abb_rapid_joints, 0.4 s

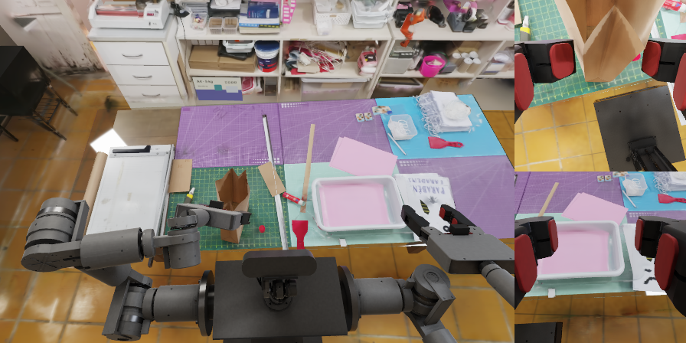R joints 158 81 52 116 -20 73 -29, 262 -522 406, 77 -4 -64, -4 -100 1, 106. L joints -79 75 12 -112 -142 71 -72, 320 164 316, 40 -11 -91, -28 -96 -1, 58. Camera -90 37 1325, 50 1 -86, -3 -100 -2
T_ROB_R: MoveAbsJ [157.7,80.8,51.7,115.6,-20.3,72.7,-29.2], vmax, fine, tool0;
T_ROB_R: g_MoveTo 106.0;
T_ROB_L: MoveAbsJ [-78.8,75.4,12.4,-111.9,-142.1,71.2,-72.3], vmax, fine, tool0;
T_ROB_L: g_MoveTo 58.4;

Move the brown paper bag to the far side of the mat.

T_ROB_R: MoveAbsJ [158.2,80.8,51.4,115.9,-20.6,72.8,-29.4], vmax, fine, tool0;
T_ROB_L: MoveAbsJ [-79.3,75.2,11.4,-104.8,-143.8,77.4,-68.3], vmax, fine, tool0;
T_ROB_L: g_MoveTo 47.3;
